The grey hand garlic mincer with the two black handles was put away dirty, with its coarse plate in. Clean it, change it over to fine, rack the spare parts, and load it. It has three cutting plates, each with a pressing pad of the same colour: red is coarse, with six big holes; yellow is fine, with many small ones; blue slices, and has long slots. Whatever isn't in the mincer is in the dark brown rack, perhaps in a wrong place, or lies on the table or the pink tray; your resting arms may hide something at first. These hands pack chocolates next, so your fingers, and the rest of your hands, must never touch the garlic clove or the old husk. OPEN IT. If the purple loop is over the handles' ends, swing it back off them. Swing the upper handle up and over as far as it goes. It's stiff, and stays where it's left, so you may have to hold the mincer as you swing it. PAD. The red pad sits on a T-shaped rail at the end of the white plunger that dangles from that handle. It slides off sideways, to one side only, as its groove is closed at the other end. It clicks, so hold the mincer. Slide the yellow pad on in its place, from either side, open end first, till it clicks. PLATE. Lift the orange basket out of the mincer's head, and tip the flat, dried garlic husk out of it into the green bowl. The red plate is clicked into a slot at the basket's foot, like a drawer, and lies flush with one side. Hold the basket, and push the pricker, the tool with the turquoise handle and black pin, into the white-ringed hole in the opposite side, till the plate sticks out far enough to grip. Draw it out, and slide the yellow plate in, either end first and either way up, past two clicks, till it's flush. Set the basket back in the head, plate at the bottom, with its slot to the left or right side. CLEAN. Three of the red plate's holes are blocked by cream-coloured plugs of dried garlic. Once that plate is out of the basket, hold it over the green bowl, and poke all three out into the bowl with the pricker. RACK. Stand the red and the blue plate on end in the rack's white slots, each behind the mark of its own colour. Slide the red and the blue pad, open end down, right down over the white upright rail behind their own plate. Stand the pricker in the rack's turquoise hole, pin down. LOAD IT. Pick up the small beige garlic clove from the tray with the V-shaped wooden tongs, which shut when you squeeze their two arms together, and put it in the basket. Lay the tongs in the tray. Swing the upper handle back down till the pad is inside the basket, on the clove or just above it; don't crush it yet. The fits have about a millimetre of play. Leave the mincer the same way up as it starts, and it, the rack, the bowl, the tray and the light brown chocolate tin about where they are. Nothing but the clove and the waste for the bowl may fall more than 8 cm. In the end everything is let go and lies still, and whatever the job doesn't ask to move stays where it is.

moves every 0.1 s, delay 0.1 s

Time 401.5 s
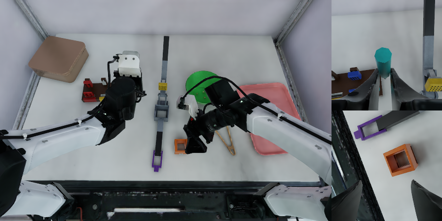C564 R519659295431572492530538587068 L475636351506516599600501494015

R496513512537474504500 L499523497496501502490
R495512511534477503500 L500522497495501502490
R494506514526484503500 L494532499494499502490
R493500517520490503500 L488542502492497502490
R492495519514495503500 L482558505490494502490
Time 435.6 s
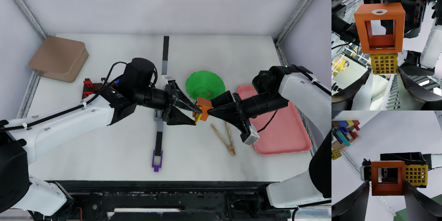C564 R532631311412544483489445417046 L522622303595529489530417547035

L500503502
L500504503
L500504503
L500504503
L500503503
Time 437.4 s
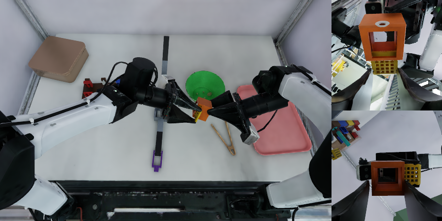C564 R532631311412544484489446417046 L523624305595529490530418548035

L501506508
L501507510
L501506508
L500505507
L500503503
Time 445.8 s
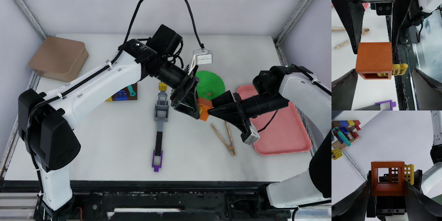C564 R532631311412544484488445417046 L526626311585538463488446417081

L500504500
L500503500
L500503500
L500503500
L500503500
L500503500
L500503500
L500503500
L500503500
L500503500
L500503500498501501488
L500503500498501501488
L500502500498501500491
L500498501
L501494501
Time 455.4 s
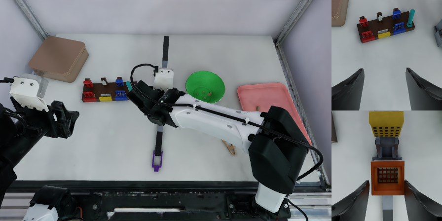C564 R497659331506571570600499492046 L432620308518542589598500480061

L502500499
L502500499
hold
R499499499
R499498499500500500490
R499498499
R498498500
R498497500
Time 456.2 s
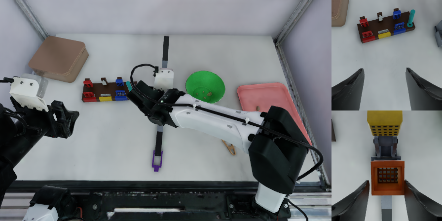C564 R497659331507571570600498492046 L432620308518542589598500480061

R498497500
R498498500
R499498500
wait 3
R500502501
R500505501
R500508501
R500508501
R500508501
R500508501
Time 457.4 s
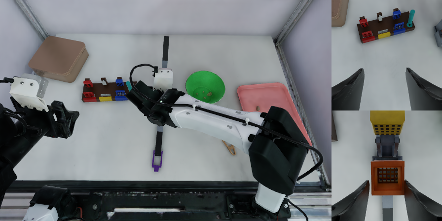C564 R497659331506571570600499493046 L432620308518542589598500480061

R500508500
R501508500
R502509499
R503508498
R502506499
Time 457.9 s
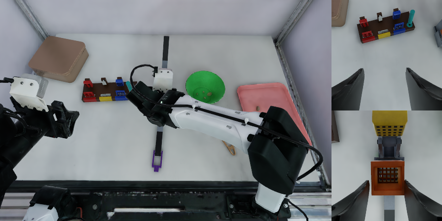C564 R496660331505571570600500493046 L432620308518542589598500480061

R502502499
R501500500
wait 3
R501499500502500500490
hold
R501500500
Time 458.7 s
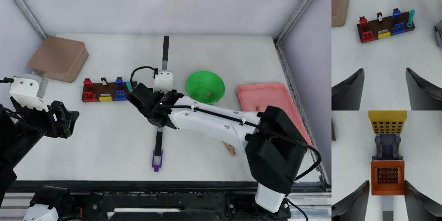C564 R497662331506571570600499493046 L432620308518542589598500480061

R499498501
R499500500
R499502500
R500505500
R499507500
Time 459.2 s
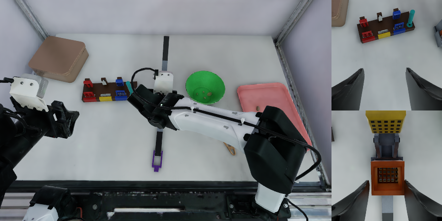C564 R497662331506570571600499492046 L432620308518542589598500480061

R500508500
R499509500
R499511500
R499512500
R499513500
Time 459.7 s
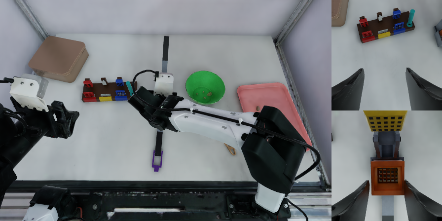C564 R497665331506570571600500492046 L432620307518542589598500480061

R499513500
R499513500
R499510500
R499507500
R499504500
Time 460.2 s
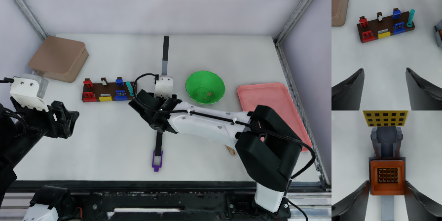C564 R497668331506570571600499492046 L432620307518542589598500480061

R499503500
R500503500
R500502499
hold
hold
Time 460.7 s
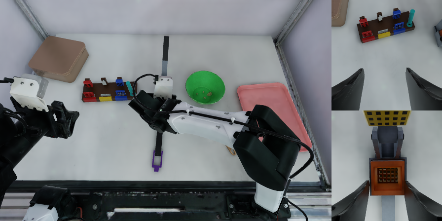C564 R497669331506570571600499492046 L432620307518542589598500480061

hold
R501501500500500499516
R500501500500500499516
R500500500500500500514
hold
hold
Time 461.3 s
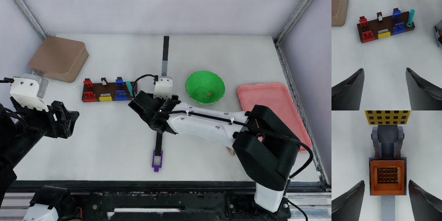C564 R497669331506570572600499492060 L432620307518542589598500480061

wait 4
R500493496
R499487492
R499478485
R499468479
R505461484
R510455492501501502500
R525457498500501503500
R536463498499499502500
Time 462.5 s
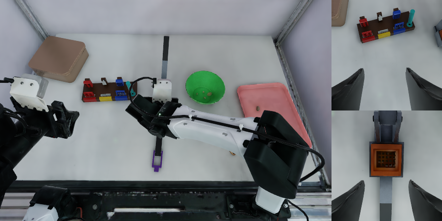C564 R497664325506571570600497495060 L432620307518542589598500480061

R533473497498498502500
R539483493496496500500
R538490491494493500500
R536495490493492500500
R536491492495492502500
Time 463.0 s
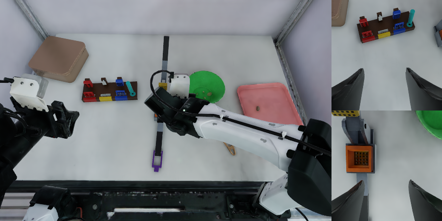C564 R511657324506572569600496496060 L432620307518542589598500480061

R535489493496491503500
R538492490496490503500
R525492493497491504500
R523494492498491504500
R524497490498489504500
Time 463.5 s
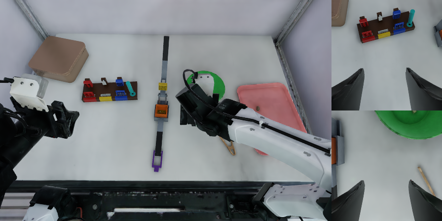C564 R528656321503576565600496500060 L432620307518542589598500480061

R533500486497488503500
R525497490499490503500
R521497490501489504500
R520502486501487504500
R526507482501487504500
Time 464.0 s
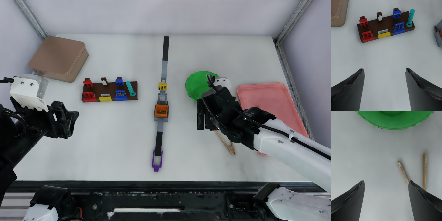C564 R540657317497577563600496508060 L432620307518542589598500480061

R523503486502489504500
R513501490503488504500
R501499495502489504500
R497499498502492503500
R495497501502494503500
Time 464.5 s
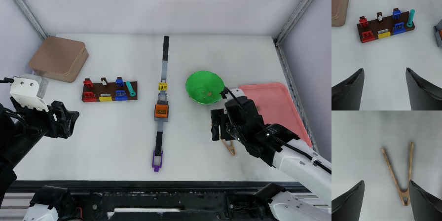C564 R550660311492577563599497517060 L432620307518542589598500480061

R495496501502495504500
R499498498502495504500
R504500495503494504500
R513506488503492504500
R516509485504490504500
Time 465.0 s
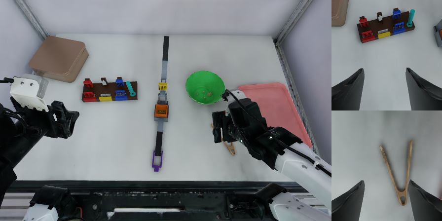C564 R553662309489577563598497520060 L432620307518542589598500480061

R514507487504490504500
R508507490504489503500
R503506493504489503500
R502508494503489503500
R500505496503491504500
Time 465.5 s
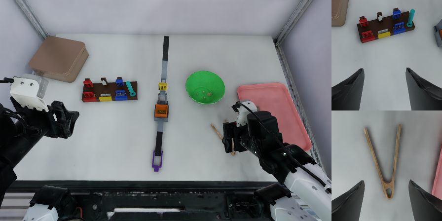C564 R560666304486576564597497524060 L432620307518542589598500480061

R497503500503492504500
R493503502503493504500
R492504502503494504500
R493505503503495504500
R493505503503496504500
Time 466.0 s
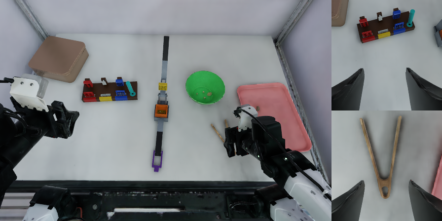C564 R562670302484576563596497528060 L432620307518542589598500480061

R494503504503496504500
R493500504503496504500
R493498505503496504500
R493497504502497503500
R493497504502497503500
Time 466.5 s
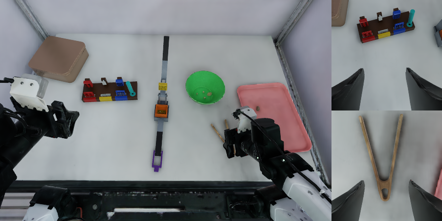C564 R562672302483575564596497529060 L432620307518542589598500480061

R494497503502497503500
R495497503502497503500
R495497503502497503500
R495498502501498502500
R497499501
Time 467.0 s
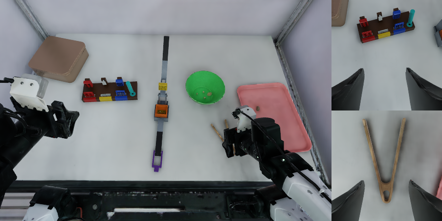C564 R561671303480574564595498531060 L432620307518542589598500480061

hold
hold
hold
hold
R498505503
R497510507500499500500
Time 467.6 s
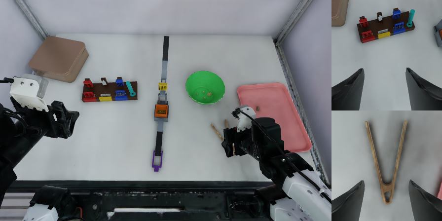C564 R560671303479573565595499532060 L432620307518542589598500480061

R497509507
R497509508
R496506510
R495503513503500501500
R496503509
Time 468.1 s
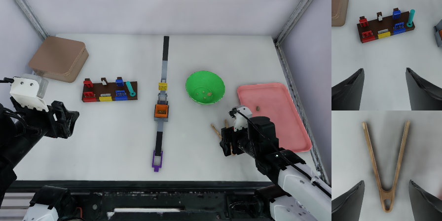C564 R560676305479575563595499532060 L432620307518542589598500480061

R496502508
R496502508
R496504508
R496506507
R497504506
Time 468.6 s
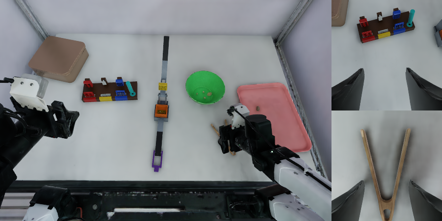C564 R559678308479574563595499532060 L432620307518542589598500480061

R497501504
R498500502
hold
hold
R499501499500500500471
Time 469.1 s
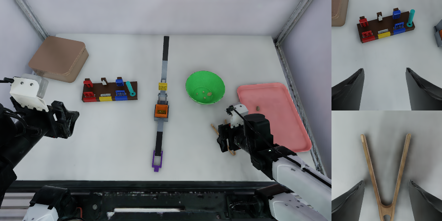C564 R559678309479573564595499532060 L432620307518542589598500480061

R499501499499500500471
R500501500500500500479
hold
hold
hold
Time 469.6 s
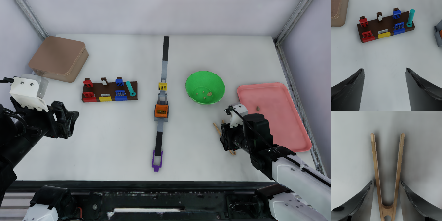C564 R558678309478573564594499533033 L432620307518542589598500480061

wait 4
R502488499499501500500
R504475499
R508467500497504500500
R512462504496505499500
R518462504493508499500
R524465500490510498500
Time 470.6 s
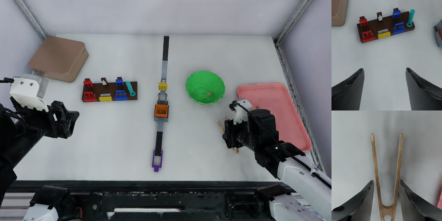C564 R560671310480574564595499530033 L432620307518542589598500480061

R530466500487512498500
R533467502485513498500
R525478500487510498500
R514488495491505499500
R505495491494501499500
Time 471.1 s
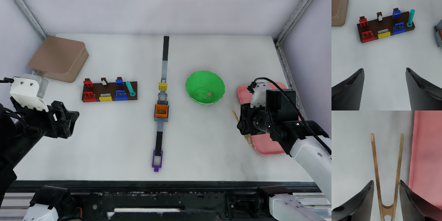C564 R570660314492581558599500513033 L432620307518542589598500480061

R503494494496500499500
R513489503495504499500
R524486510492509499500
R528486515492511499500
R528491512492510499500
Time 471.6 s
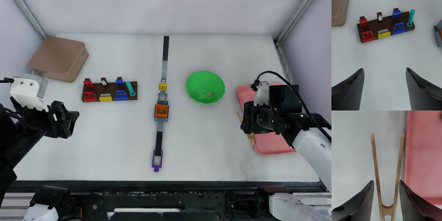C564 R574659314495586551600501507033 L432620307518542589598500480061

R517495504494505499500
R510495501496502499500
R505494500
R504493501
R516497509496505499500
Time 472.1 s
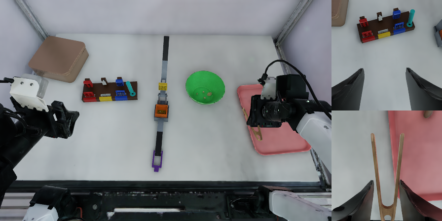C564 R579659316498589545600501501033 L432620307518542589598500480061

R527502516492509499500
R526502516493508499500
R524505514494507499500
R519505510495506499500
R520504513496506499500
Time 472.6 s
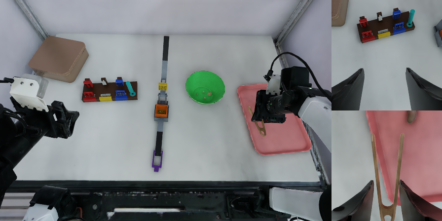C564 R586662320501593538600502492033 L432620307518542589598500480061

R517503511496505499500
R515501509498505499500
R512499509499504499500
R512499508499504499500
R512499508499504499500
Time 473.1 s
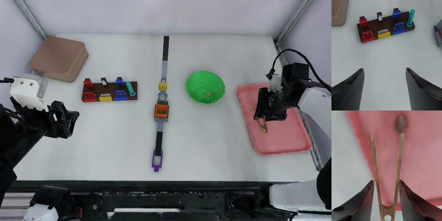C564 R590666323503595532599502487033 L432620307518542589598500480061

R512499509499504499500
R511498509499504499500
R511499509499504499500
R509498507500504499500
R508496505500503499500
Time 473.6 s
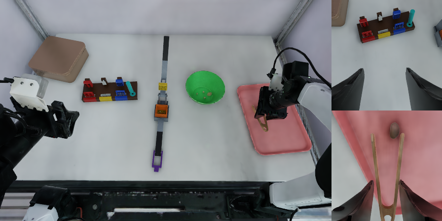C564 R592668325503595530599502485033 L432620307518542589598500480061

R507494504501503499500
R506493505501503498500
R506494504501502499500
R505494504
R504495503
R503497500
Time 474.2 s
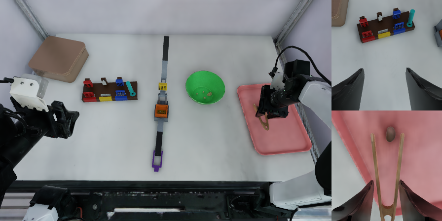C564 R594667327504595531599501483033 L432620307518542589598500480061

R501499498
R500501497
R499501498
hold
hold
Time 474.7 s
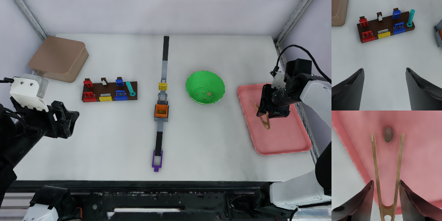C564 R594667327505595530598501482033 L432620307518542589598500480061

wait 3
R500504500
R500507500
R501510500
R501510500
R501511500
R501513500
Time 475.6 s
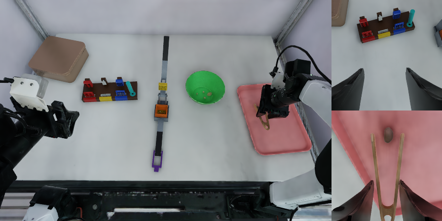C564 R594668327505595529598501482033 L432620307518542589598500480061

R501516499
R501517498
R500515496
R500511496
R500509496
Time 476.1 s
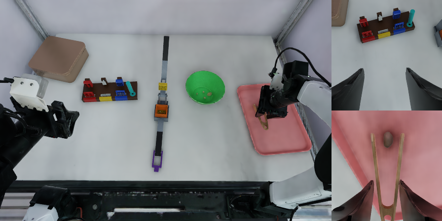C564 R594670328505595530598501482033 L432620307518542589598500480061

R500508496
R500508495
R500507496
R500503498
hold
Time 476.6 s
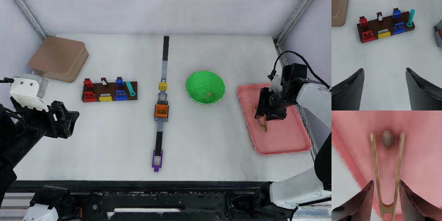C564 R594672326505595529598501482033 L432620307518542589598500480061

hold
hold
hold
hold
R500499500500500500484
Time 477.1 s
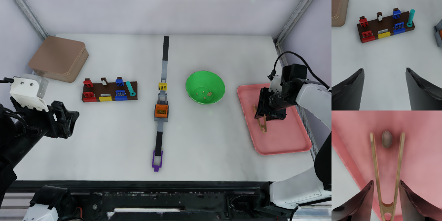C564 R595673327505595530598501482033 L432620307518542589598500480061

R500499500500500500484
R500499500500500499489
R500499500500500500493
R500499500500500500493
R500499500500500500493
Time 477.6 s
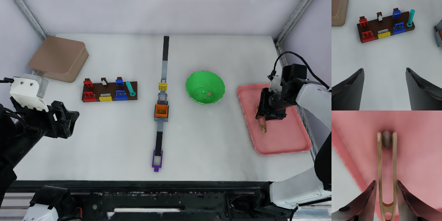C564 R595673327505595530598501482025 L432620307518542589598500480061

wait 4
R499488500
R499477499
R494467496501497500490
R490459497502495499490
R480450492503489499490
R470447486502485499490
R457445480501479500490
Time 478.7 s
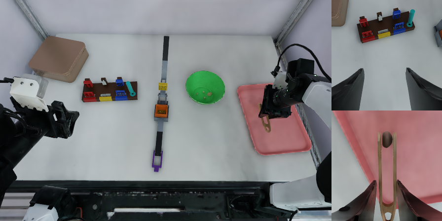C564 R592662324504595531599500486025 L432620307518542589598500480061

R449443477500476500490
R449453480499476500490
R450463484498479501490
R462477487497484501490
R477487491497490501490
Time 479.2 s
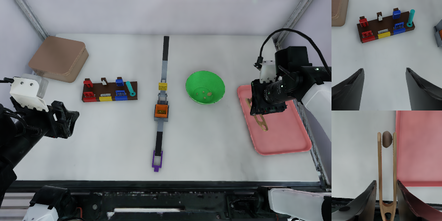C564 R574645319497594534599498513025 L432620307518542589598500480061

R488490495499495501490
R493491498500497501490
R493491500501497502490
R493490502502497502490
R493490502502497502490
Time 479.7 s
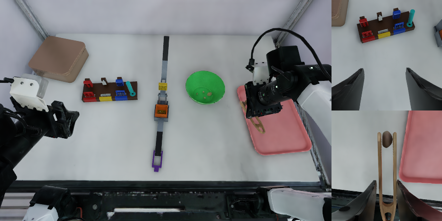C564 R571645316495595530598499518025 L432620307518542589598500480061

R478487502502493502490
R464485502503488502490
R462486502503487502490
R461490500501488501490
R461493500500489501490
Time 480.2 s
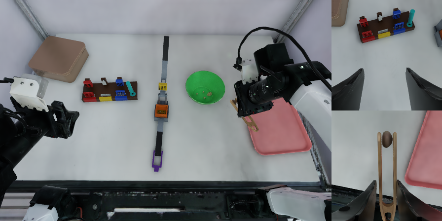C564 R562642316491594532595499531025 L432620307518542589598500480061

R454494500500488501490
R465498502500492501490
R477501502499496500490
R486501503499499500490
R490500505
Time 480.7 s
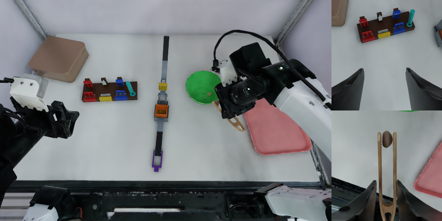C564 R549640315485594531589500545025 L432620307518542589598500480061

R492500505
R494500504
R495499504
R489500504500500500490
R484500505500498500490
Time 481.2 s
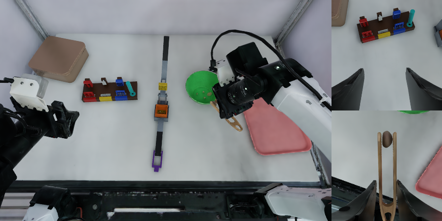C564 R547640315484594530589500546025 L432620307518542589598500480061

R471504506500494500490
R461508508501492500490
R454511510501490501490
R463508512502493501490
R463509516503494502490
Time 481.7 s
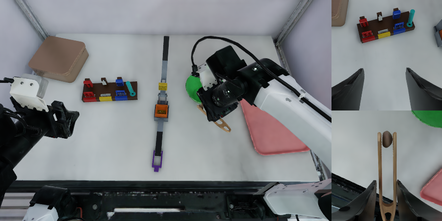C564 R536643314482595526582500557025 L432620307518542589598500480061

R461510518504494502490
R455513518504492502490
R453518518504491502490
R456518519504492502490
R462515519504494503490
